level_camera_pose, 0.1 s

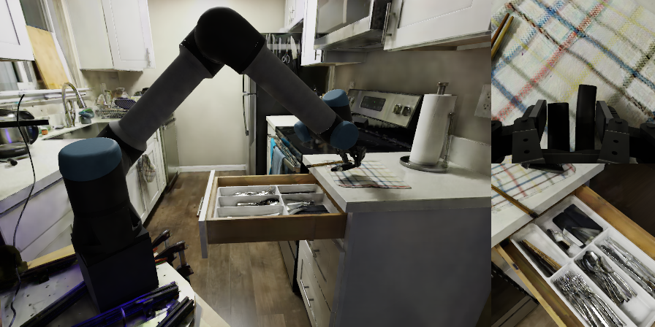R 408 316 877, 42 86 29, 56 0 -83, 41. Camera 373, 0 34 94, 100 1 0
R602579469542586529556500417041

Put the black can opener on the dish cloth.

R602580469541586529556501417001
